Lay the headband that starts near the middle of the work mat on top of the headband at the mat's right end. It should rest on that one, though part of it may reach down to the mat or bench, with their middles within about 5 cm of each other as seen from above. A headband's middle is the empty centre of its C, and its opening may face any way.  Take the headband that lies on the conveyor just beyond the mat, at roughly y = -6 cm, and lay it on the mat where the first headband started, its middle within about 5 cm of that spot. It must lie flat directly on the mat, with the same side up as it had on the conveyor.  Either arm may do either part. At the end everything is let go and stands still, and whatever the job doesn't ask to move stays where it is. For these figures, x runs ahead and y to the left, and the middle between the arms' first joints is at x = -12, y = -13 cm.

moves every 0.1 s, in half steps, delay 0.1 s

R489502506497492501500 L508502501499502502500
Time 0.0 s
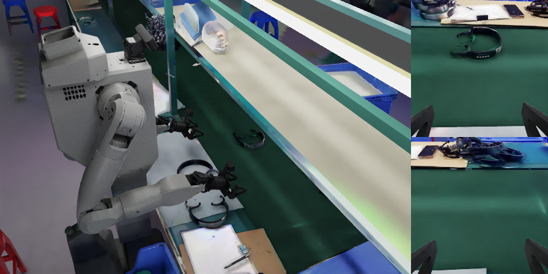C534 R538792588586537536538500408089e389781532 L492793698587538533536498407090e346781635

R476508516494486504500 L517502505500504506500
R460510525491474505500 L530504510500508511500
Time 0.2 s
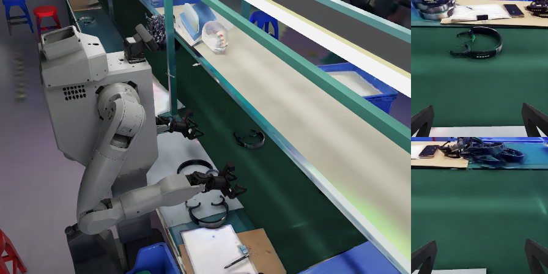C534 R537792588585537538541498409089e390781529 L493794699586540532536498407090e347782637

R447512534489468506500 L545502512501512513500
R443514533486464507492 L552502515501512513493
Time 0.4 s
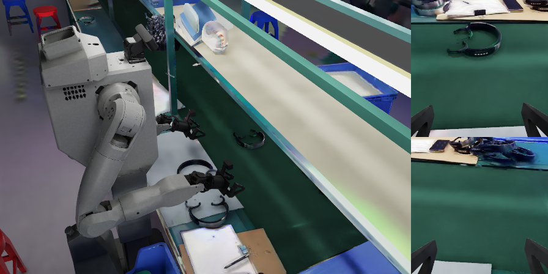C534 R533793592579540546551496414089e391780523 L496795699585544528532499405090e351784641

R444514531484464507492 L556502516502514516493
R443514533486464507492 L558504517502514516492e559520583
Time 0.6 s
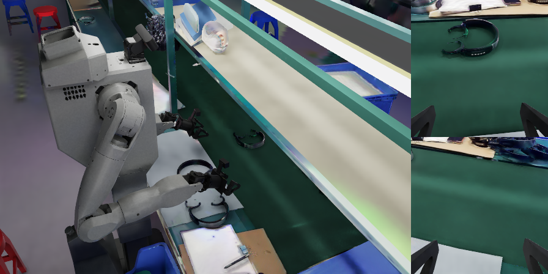C534 R529793594574543551559494419083e392778518 L500796700584547525529500404084e355785646

R441514532486464507500 L559502520502514516500
R441514532486464507495 L558502522501514518494
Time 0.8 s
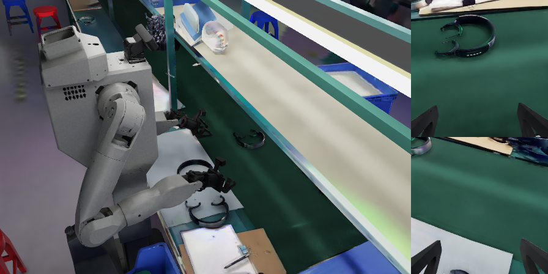C534 R524794598567547557568491428079e395776510 L505797701583552521524502403080e360787653

R444512531484464507500 L558502522499514517500
R446512532484464507495 L559500520500514515495
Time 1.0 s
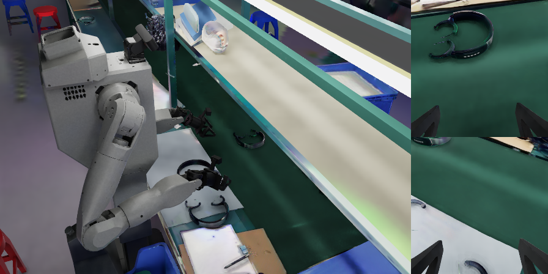C534 R516796602556553564579489440075e399774502 L512798702579559515517503402075e367789662

R446510532487464505500 L556500521502514516500
R450506532487464505494 L556502521501514518494
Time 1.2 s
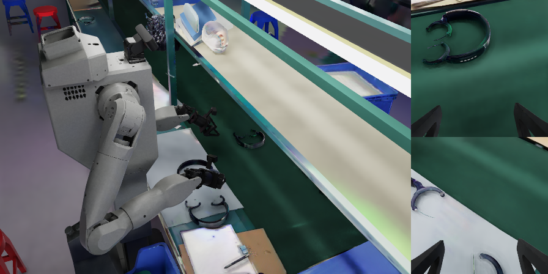C534 R511797605546557567586489451072e405772497 L517799703576563511512503401072e373789670

R448508531487464505500 L557500523501514518500
R448508533487464505494 L558504528502514520494e546420731
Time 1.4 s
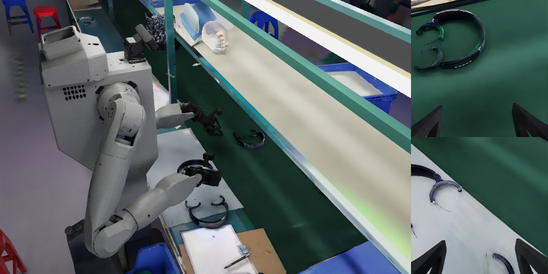C534 R505798609536562570592489462067e411771492 L522798702576565507508502400068e377787679

R450506532485466505500 L562510538505516526500e566400739
R450506532485466505495 L571512544505518530494e589384737
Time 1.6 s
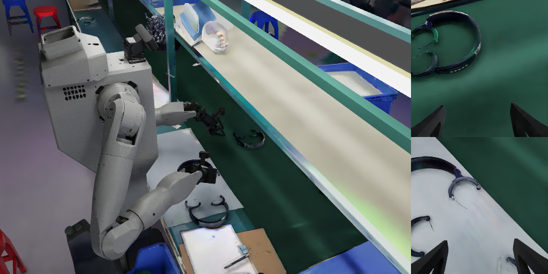C534 R501799611529565570595489471065e416770490 L524799702574567505505501400065e379784688

R454504533487464505500 L578510553505520530500e607368730
R455506531487464505494 L580510563506520533494e620358713
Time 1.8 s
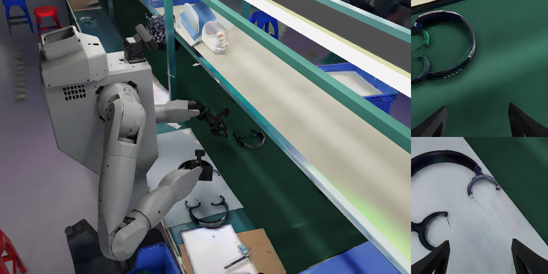C534 R495800614519569570598490484062e423769488 L528800701571570500500501400061e383780699

R457506530488466504500 L583510571507520535500e632348699
R457506530488466504495 L586512574506520537495e644338682
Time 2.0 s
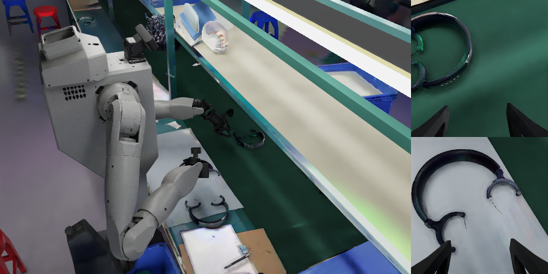C534 R489800618506573568600491500057e433769487 L533801701567574497494501400056e389774710

R460506529487468505500 L589510578506520537500e649332669
R481502520490480503500 L577508581508516533500e636340649
